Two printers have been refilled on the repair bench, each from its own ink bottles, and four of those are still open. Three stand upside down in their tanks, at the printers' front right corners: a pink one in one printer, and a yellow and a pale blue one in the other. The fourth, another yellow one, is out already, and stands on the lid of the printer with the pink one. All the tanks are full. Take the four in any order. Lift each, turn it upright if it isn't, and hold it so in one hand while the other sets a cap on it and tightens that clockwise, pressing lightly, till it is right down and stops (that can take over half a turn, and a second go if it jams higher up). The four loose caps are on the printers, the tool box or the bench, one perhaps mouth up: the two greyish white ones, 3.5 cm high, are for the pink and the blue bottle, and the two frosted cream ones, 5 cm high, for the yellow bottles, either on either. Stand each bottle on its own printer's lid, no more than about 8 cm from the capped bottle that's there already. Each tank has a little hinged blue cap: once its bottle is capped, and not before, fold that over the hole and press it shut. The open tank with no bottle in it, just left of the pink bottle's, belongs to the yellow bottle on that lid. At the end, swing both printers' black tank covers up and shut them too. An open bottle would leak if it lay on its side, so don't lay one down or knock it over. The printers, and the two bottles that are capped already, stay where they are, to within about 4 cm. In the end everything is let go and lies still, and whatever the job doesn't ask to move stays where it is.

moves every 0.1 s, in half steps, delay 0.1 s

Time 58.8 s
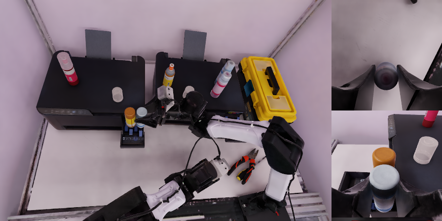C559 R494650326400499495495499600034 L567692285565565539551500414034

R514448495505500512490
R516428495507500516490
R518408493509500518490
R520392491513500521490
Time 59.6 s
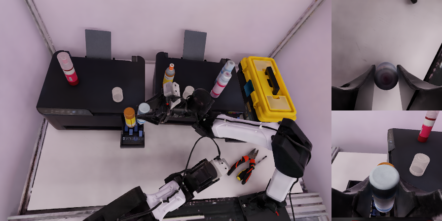C559 R496640325400492494495493600034 L567692285565565539551500414034

R514444495505500512490
R512450497503502512490
R512452497503502510490
R512452497503502510490
R512452497503502510490
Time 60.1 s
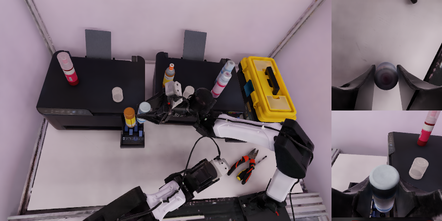C559 R496638324401491494494492600034 L567692285565565539551500414034

R512456499503502510490
R510470501502502508490
R504492502
R500512502
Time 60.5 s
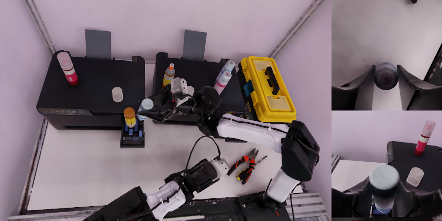C559 R497630323401485493495489599034 L567692285565565539551500414034

R498520504
R498520504
R498518504
R498516504
